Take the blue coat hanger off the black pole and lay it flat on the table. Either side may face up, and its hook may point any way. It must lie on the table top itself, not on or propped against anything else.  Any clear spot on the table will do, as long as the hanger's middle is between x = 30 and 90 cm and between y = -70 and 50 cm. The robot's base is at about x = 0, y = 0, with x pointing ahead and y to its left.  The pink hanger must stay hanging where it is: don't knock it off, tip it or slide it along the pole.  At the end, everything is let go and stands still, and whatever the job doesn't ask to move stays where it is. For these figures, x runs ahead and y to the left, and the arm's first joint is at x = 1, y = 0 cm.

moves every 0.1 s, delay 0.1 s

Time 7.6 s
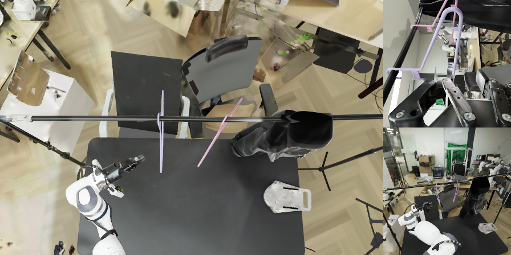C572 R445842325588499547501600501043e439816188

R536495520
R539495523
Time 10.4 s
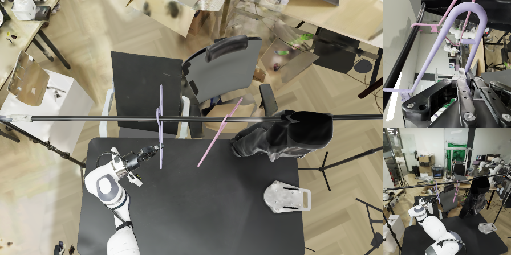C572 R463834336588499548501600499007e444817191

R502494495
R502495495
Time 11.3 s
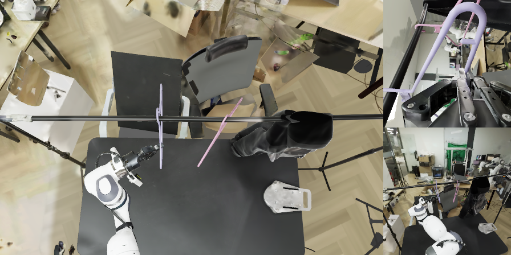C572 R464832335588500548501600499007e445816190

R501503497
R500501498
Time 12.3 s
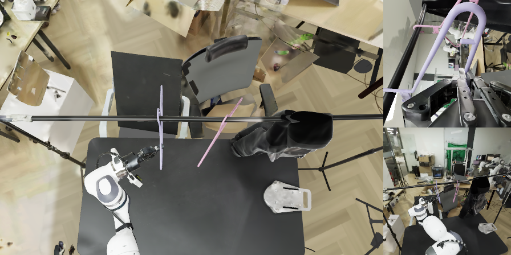C572 R464833334588500548501600498007e445815189

R499499481
R498499476
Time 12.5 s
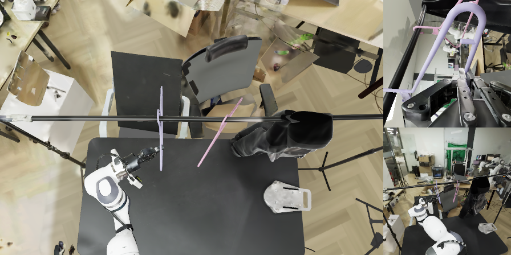C572 R464833332588500548500600498007e445814187

R498499473
R497499467
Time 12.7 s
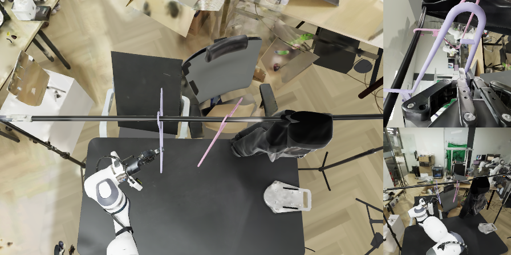C572 R464833329587501548500600498007e446812185

R496499462
R494504456502502502493
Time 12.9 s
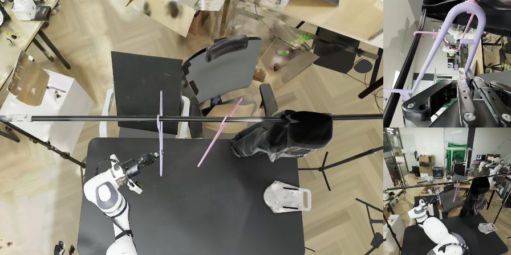C572 R464833325587501549500600498007e446810181

R492509452503503505493
R488519454505505511493
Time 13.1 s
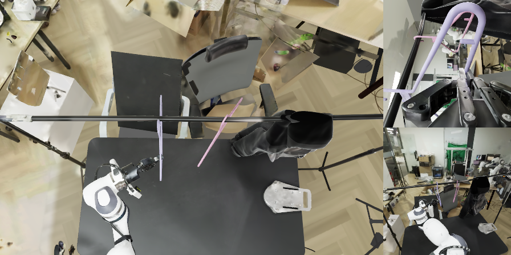C572 R463834320588503548497600499007e446808177

R485528459506506517493
R488521472505505513493
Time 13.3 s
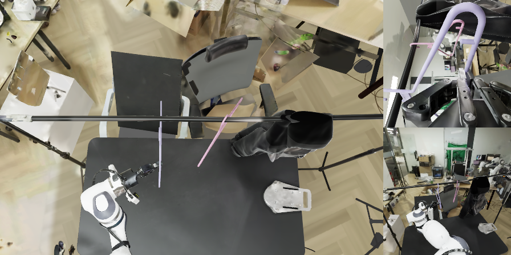C572 R461838313588509546489599501007e446806174

R488525479506506514493
R488530483506506515493
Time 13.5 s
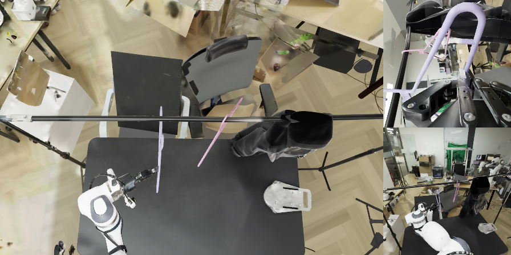C572 R459842310588515545481598503007e446806172

R488531486506506514493
R485535488506506514493
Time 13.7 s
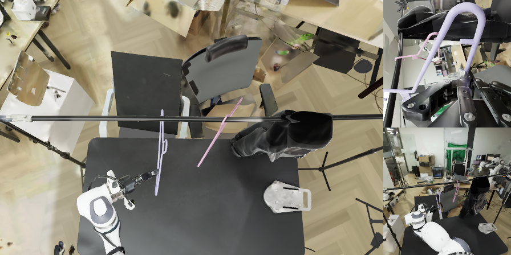C572 R458848307588522542473596506007e446805172

R484538491506506515493
R483540493506506515493
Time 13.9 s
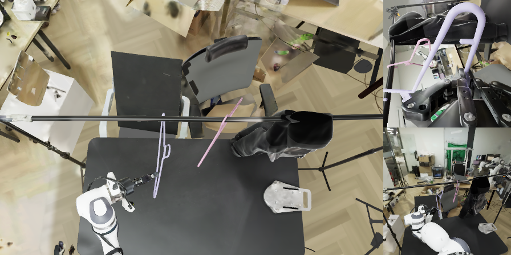C572 R456853305587528540466594509007e446805172

R482543497505506515493
R482546500505505515493
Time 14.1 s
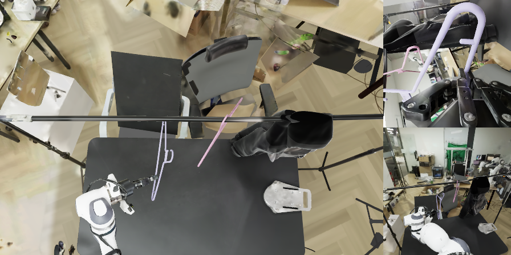C572 R454859303586534538459590513007e446806172

R482548502505505516493
R486536504504504512493
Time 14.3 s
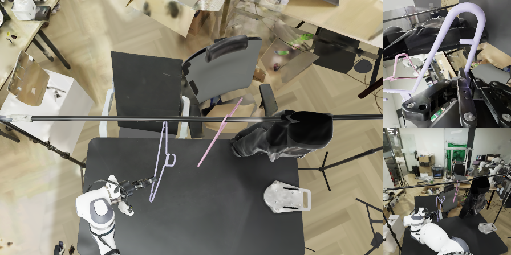C572 R452866302584540537452586515007e446806173

R487537505504504511493
R486539505505504512493
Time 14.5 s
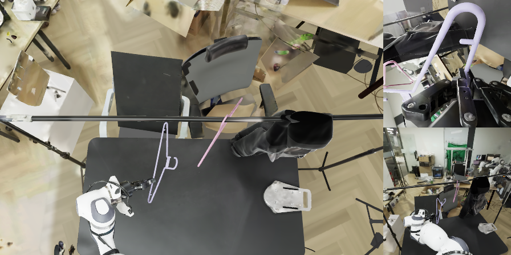C572 R450871302582544536447583518007e445806174

R485546505505505514493
R489538505504504511493
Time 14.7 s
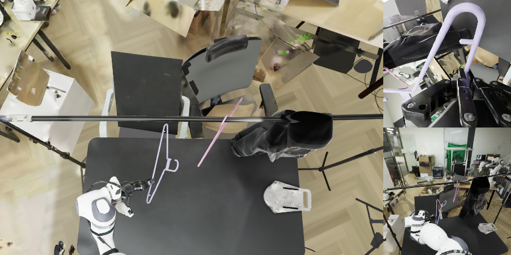C572 R448877301579549536442579521007e445807175

R491539506503504511493
R490541507504504512493
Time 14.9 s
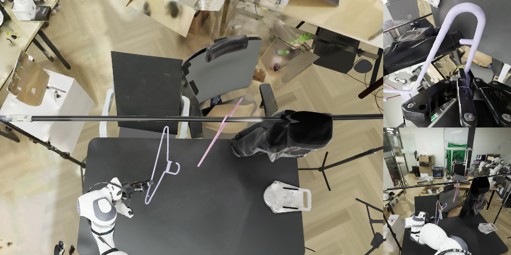C572 R447883301577553535438575523007e445807176

R489547507504504514493
R491538506503504511493
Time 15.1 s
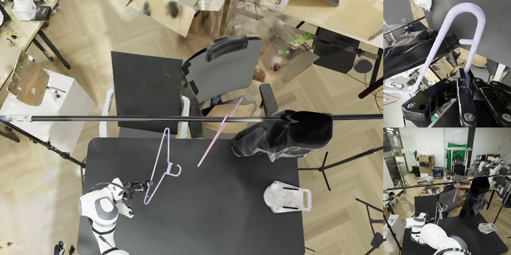C572 R445889301574558535433570526007e445808177

R492540506503504511493
R491542507503504512493
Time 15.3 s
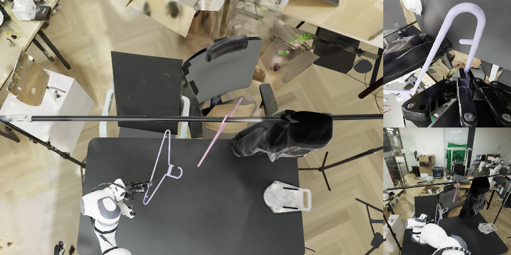C572 R444894301571561534430566528007e445808178

R489547507504504513493
R492538506503504510493
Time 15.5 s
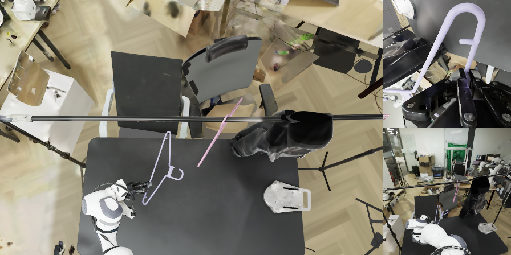C572 R442901301568565534426560530007e446809179

R492540506503504511493
R491543507503504512493
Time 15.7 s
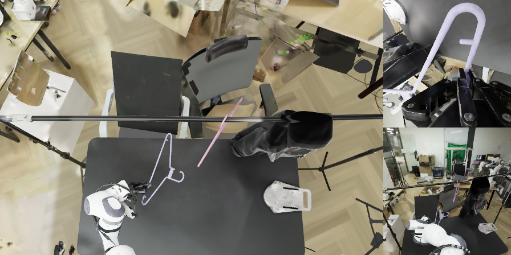C572 R441906301565568534424556533007e446810181

R491548507504504514493
R494540506503504510493
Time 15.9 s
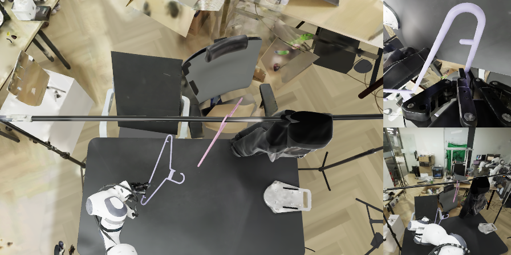C572 R440912301560572534421550535007e446810182

R494542506502504511493
R492544506503504512493
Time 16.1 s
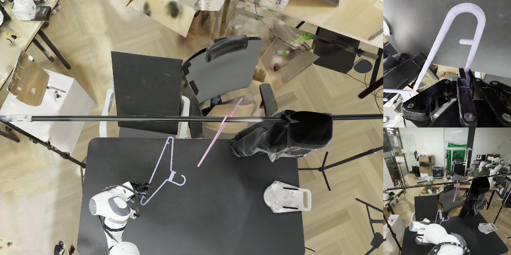C572 R439918301557575534419545537007e447811184

R491549507503504513493
R494540506502503510493
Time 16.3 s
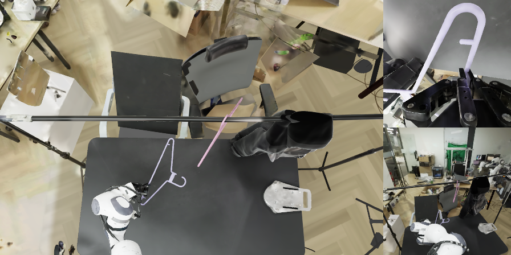C572 R438924301553578534417539540007e447812185

R494542506502504510493
R493544507503504512493
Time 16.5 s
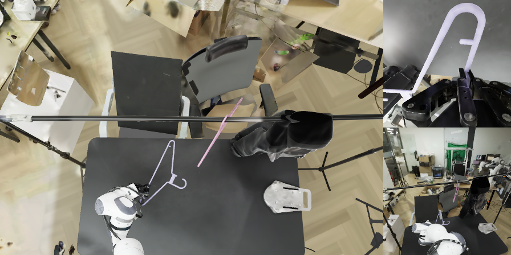C572 R437930301549580534416534542007e448814187

R493549507504504513493
R495541507503503510493
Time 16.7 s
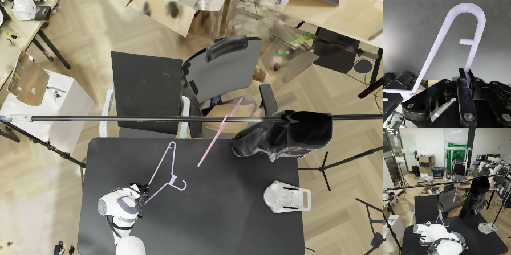C572 R436936301544583535414527544007e448815189

R497542507503503510493
R496544509504503510493
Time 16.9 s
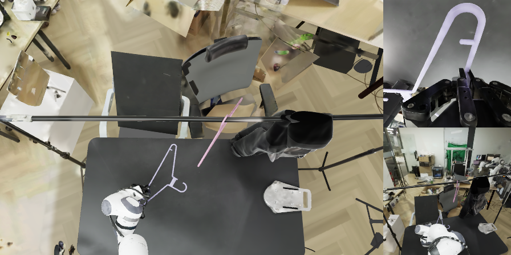C572 R435942301540585534414521547007e449817191

R495549509504503512493
R497541509503501509493
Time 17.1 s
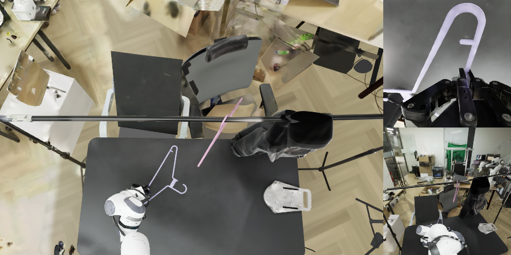C572 R435947301535587535414515549007e449818194

R498544508503501509493
R497546509504502509493
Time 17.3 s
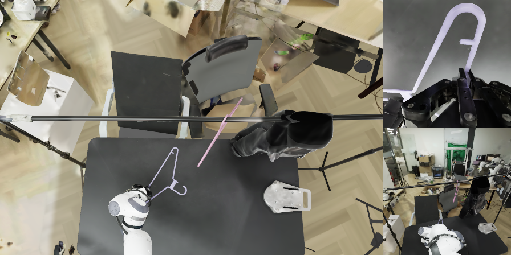C572 R434953301530589535414509551007e450821196

R497549509504502509493
R497543508503501507493
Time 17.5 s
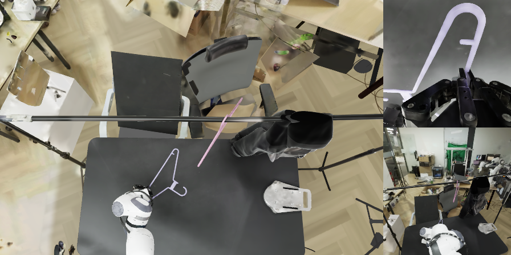C572 R434959301526589536415504552007e450823199

R498540509502500504493
R497534512
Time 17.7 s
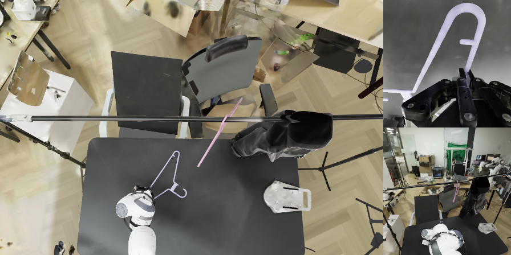C572 R434965300523590536416500554007e450826201

R497530513
R496528513502498499493
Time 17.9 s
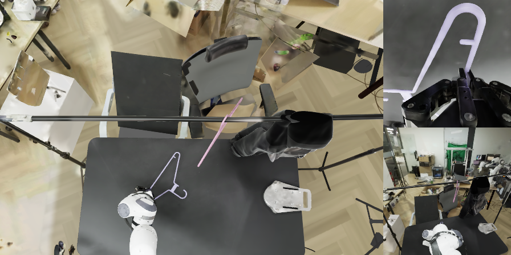C572 R434968300522591536416499554007e450828203

R496525513502498498493
R497522512502497498493
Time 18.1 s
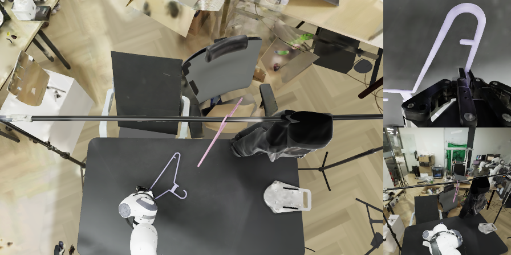C572 R434971300522591536416499554007e450830205

R497520512502497498493
R497518512502497498493
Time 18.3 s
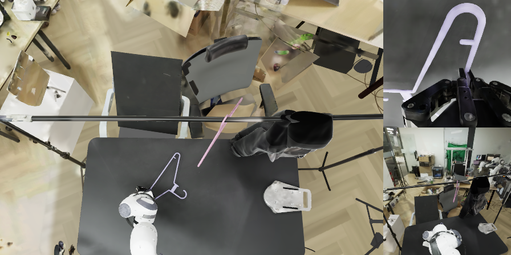C572 R434973301522591536416499554007e450831206

R498518512502498498493
R497518511502498497493
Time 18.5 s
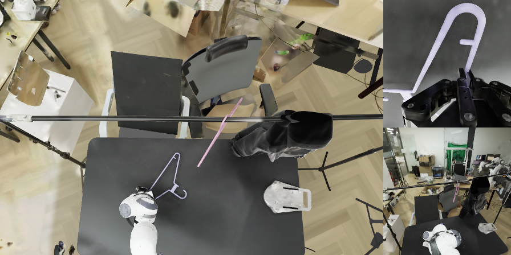C572 R434974301522591536416498554007e449832207

R497516511502498497493
R497513511502497498493
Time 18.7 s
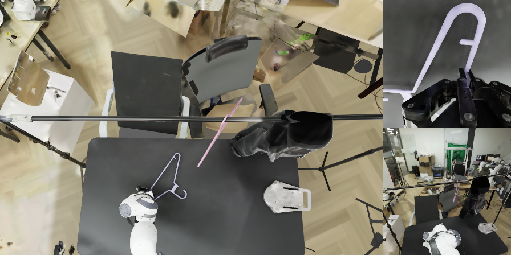C572 R434976301522591536416499554007e449833207

R498510511502497498493
R499508511502497498493
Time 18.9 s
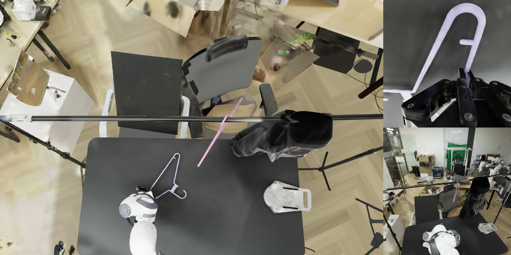C572 R433976301522591536416498554007e449833207

R499508510502497498493
R498508509502497498493
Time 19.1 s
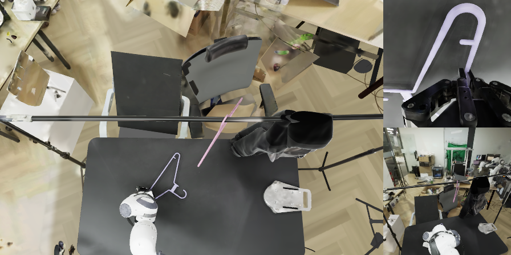C572 R434976302522590537416499554007e449834208

R498508508
R498507506
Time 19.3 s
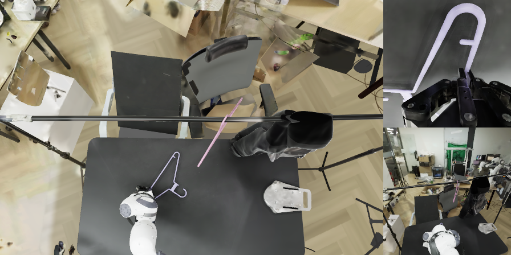C572 R433977303522590538415499553007e448835208

R499504504
R500501502
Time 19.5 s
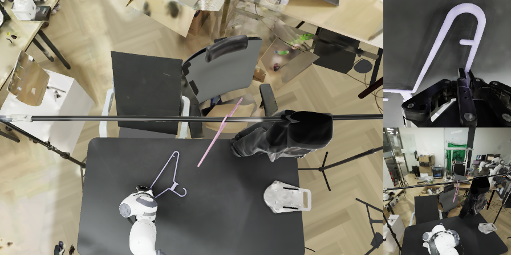C572 R433979303522590538415499552007e448836209

hold
R501497499
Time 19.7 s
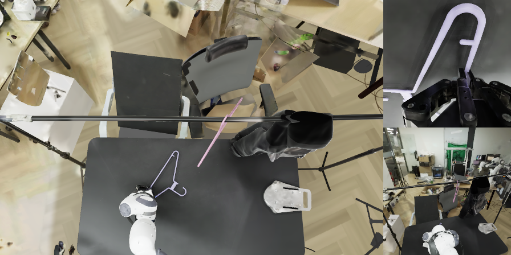C572 R433979304522589539415499552007e448837209

R501497498
R500498498
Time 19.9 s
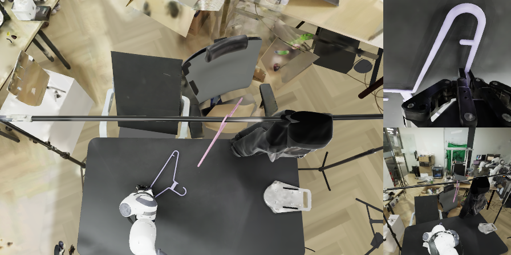C572 R433978304522589539415499552007e448836209

R500498498
R500498498
R500498498
R500498498
R500498498
R500498498
R500498498
R500498498
R500498498
R501499497
R501499497
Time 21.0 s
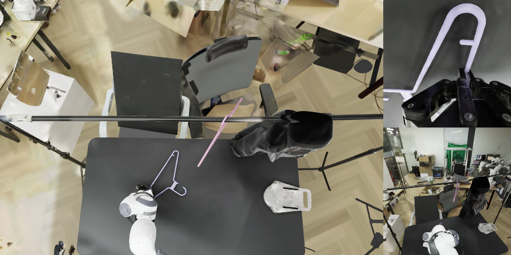C572 R433978304522589539415499552007e448836209

R500500498
hold
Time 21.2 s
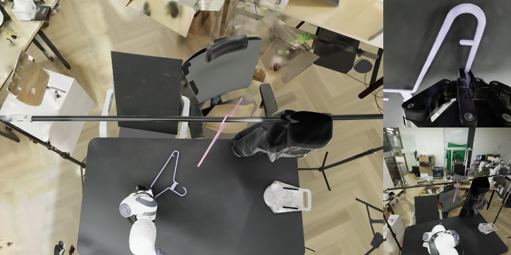C572 R433978304522589539415499552007e448836209

hold
hold
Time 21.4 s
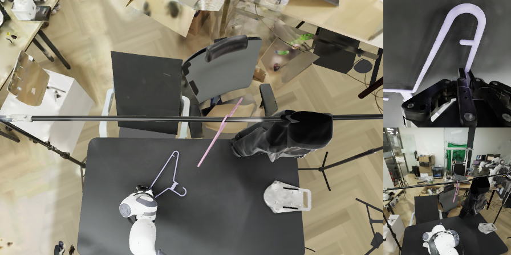C572 R433978303522589539415499552007e448836209

R500503500
R500506500
R500508500
R500511501
R500513502
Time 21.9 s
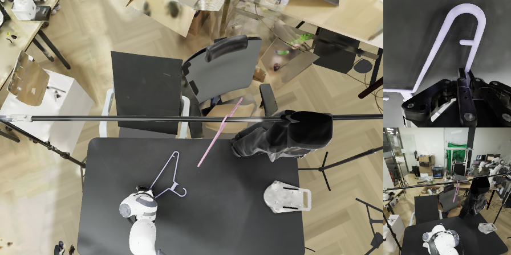C572 R433979303522590538415499552007e448836209

R500515503
R500517504
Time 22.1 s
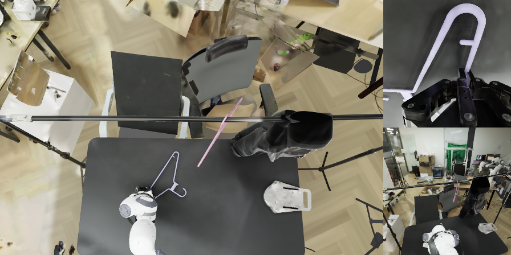C572 R433979302523590538415499552007e447836209

R500518504
R499518506
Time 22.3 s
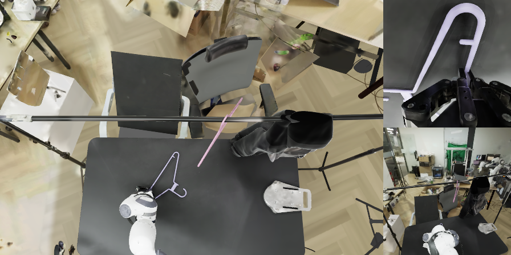C572 R433980302523590538415500552007e447836209

R499519507
R500500500
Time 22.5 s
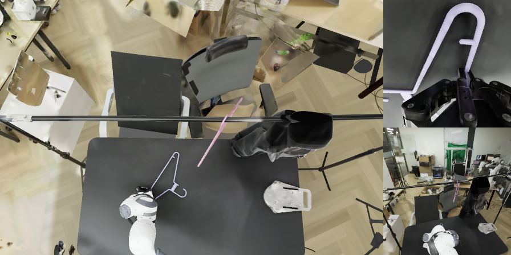C572 R433980302523589538415499553007e447837209

R500500500500500500493
hold
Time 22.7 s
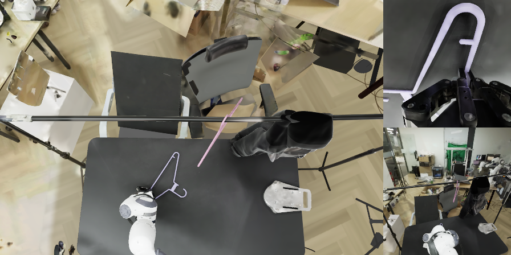C572 R433980302523589538415499553007e447837209

hold
R500500500500500500527
R500500500500500500527
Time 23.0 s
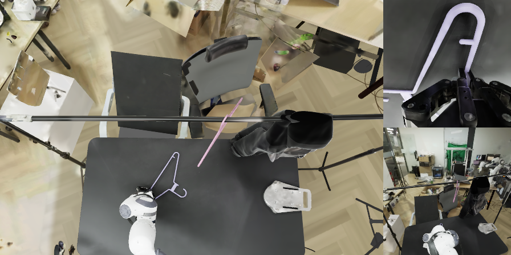C572 R433980302523589538415499553007e447836209

R500500500500500500526
R501500500500500500518
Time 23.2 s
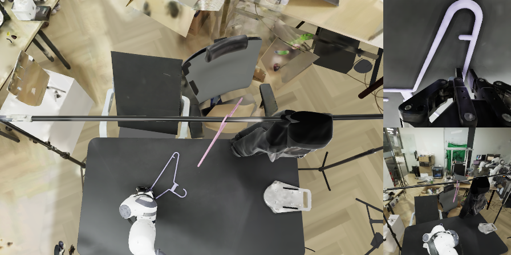C572 R433980302523589538415499552024e447836209

R501501500500500500509
hold
